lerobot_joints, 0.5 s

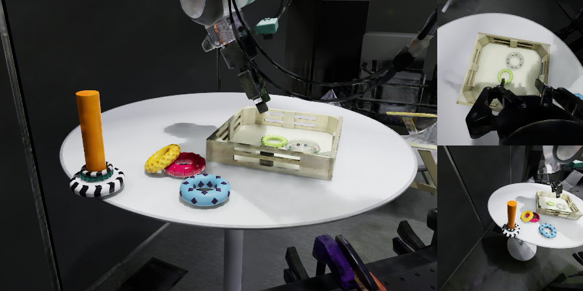R joints 8 41 0 -90 -24 113 -39, 626 -4 115, -22 -42 -88, -88 48 -1, 80. Camera -159 380 366, 88 -30 -38, -32 -95 1
{"j1.pos": 8.3, "j2.pos": 40.9, "j3.pos": -0.4, "j4.pos": -90.5, "j5.pos": -23.7, "j6.pos": 112.6, "j7.pos": -39.0, "grip.pos": 92}

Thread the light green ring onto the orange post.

{"j1.pos": 11.4, "j2.pos": 62.6, "j3.pos": -4.7, "j4.pos": -65.2, "j5.pos": -28.9, "j6.pos": 99.6, "j7.pos": -41.1, "grip.pos": 92}
